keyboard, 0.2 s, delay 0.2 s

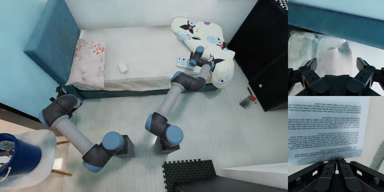R 590 1203 1053, 21 95 24, 25 -29 93, 1. L -819 1134 676, -14 26 96, -29 -93 21, 85. Camera 1231, -1 89 46, 100 1 0

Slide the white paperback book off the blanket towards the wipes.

R> f1 w1 x1
